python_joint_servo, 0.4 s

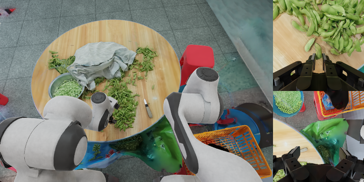R joints 0 -42 0 -154 1 111 45, 326 -226 304, 0 1 -100, -100 0 0, 85. L joints 4 2 -13 -162 1 164 -25, 363 175 47, 1 0 -100, -49 -87 0, 15. Camera 6 -21 1063, 50 3 -87, 4 -100 -1
right.servo_j([-0.006, -0.730, 0.008, -2.681, 0.015, 1.946, 0.778])
right.gripper.move(0.085)
left.servo_j([0.068, 0.033, -0.220, -2.830, 0.022, 2.867, -0.441])
left.gripper.move(0.015)

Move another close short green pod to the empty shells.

left.servo_j([0.080, -0.006, -0.234, -2.851, 0.006, 2.842, -0.412])
